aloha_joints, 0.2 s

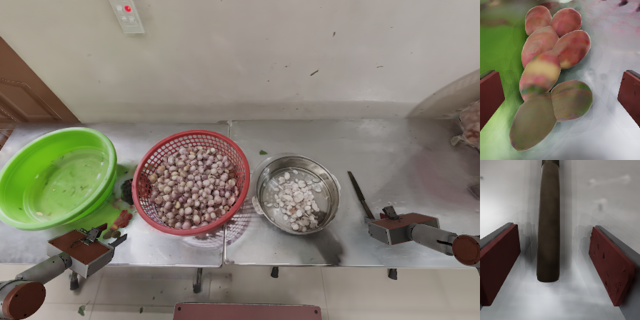R joints 110 -72 -89 -71 27 64 -21, 543 -433 22, 49 10 -86, 21 -98 0, 49. L joints -77 -80 92 -100 -28 45 29, 491 450 21, 64 -28 -72, -41 -91 -1, 78. Camera 303 3 796, 52 3 -85, 1 -100 -2
[-1.342, -1.396, 1.605, -1.740, -0.496, 0.794, 0.498, 0.93, 1.918, -1.251, -1.552, -1.242, 0.477, 1.111, -0.371, 0.58]

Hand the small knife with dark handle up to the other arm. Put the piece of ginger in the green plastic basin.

[-1.342, -1.396, 1.605, -1.740, -0.496, 0.794, 0.498, 0.46, 1.918, -1.251, -1.552, -1.242, 0.477, 1.111, -0.371, 0.08]
